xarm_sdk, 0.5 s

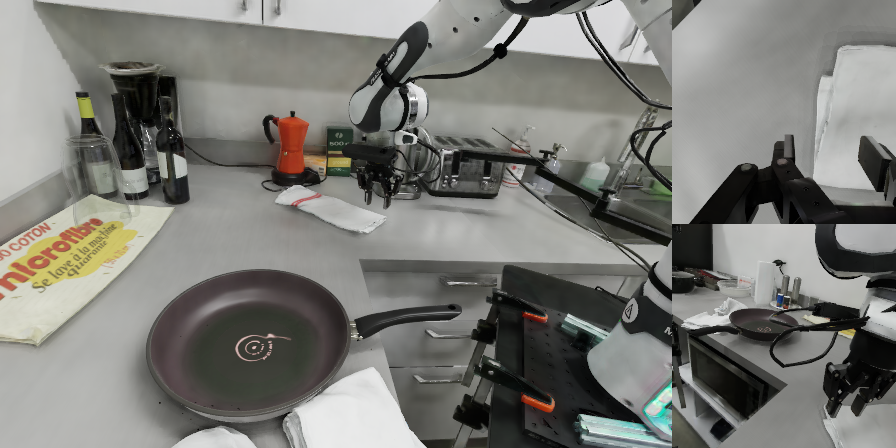R 534 -370 83, -9 1 -100, 98 -16 -9, 51. Camera 285 523 477, 34 -82 -46, -90 -42 9
arm.set_servo_cartesian([534.1, -369.9, 83.1, -174.9, 0.5, 80.6])
arm.set_gripper_position(495)

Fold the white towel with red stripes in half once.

arm.set_servo_cartesian([539.5, -379.5, 70.4, -174.1, -0.1, 76.4])
arm.set_gripper_position(492)
